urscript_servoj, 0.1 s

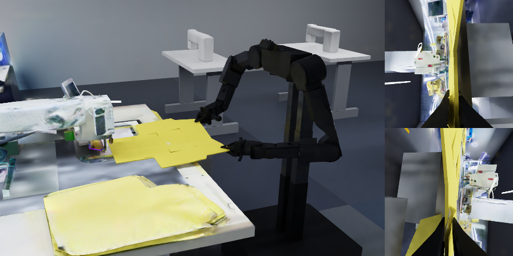R joints 9 71 54 -85 32 -48 -7, 409 -387 32, 84 50 -20, 18 9 98, 9. L joints -15 -12 -33 100 -89 6 1, 417 0 28, 81 -58 -5, -4 3 -100, 8. Torso joints 60. Base. Camera 1186 1703 811, -32 -88 -34, -94 34 0
servoj([0.1528, 1.2326, 0.9369, -1.4871, 0.5617, -0.8414, -0.1286]) # right
rq_move(233) # right
servoj([-0.2644, -0.2118, -0.5722, 1.7476, -1.5453, 0.1091, 0.0155]) # left
rq_move(234) # left
set_torso([0.060])
set_base([0.000, 0.000, 0.0000])

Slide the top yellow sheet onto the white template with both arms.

servoj([0.1567, 1.2427, 0.9327, -1.4138, 0.4709, -0.8787, -0.2411]) # right
rq_move(255) # right
servoj([-0.2471, -0.1555, -0.6130, 1.7201, -1.5901, 0.0899, -0.0168]) # left
rq_move(255) # left
set_base([0.000, 0.000, -0.0002])
